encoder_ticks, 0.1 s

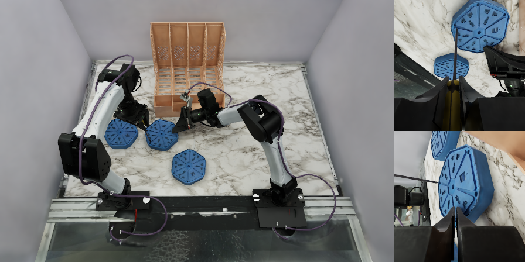R joints 37 129 70 28 -52 37, 299 110 44, -6 95 -31, 48 -25 -84, 0. L joints -12 86 82 -84 3 -76, 238 218 183, 0 -5 -100, 90 -43 3, 17. Camera -217 57 967, 48 -4 -88, -3 -100 3
2474,3515,2848,2365,1453,2465,0,1914,3029,2976,1092,2087,1189,17

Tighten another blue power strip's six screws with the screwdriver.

2474,3519,2849,2342,1465,2452,0,1921,3031,2978,1091,2088,1214,0
